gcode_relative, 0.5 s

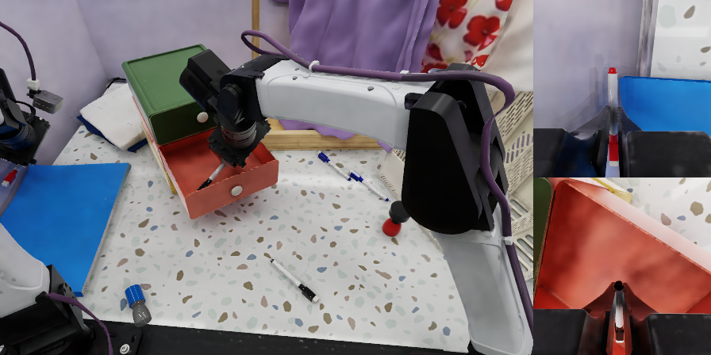R 336 110 112, 55 8 -83, -43 -82 -36, 8. L 345 572 60, 50 45 -74, 4 -87 -50, 8. Camera -111 8 568, 66 4 -75, 8 -100 2

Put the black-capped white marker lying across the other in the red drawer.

T1 G91 G1 X-0.4 Y-0.2 Z-0.5 A-0.2 B0.1 C-0.1 S21.7
T2 G91 G1 X0.0 Y0.0 Z0.0 A0.0 B0.0 C0.0 S0.0
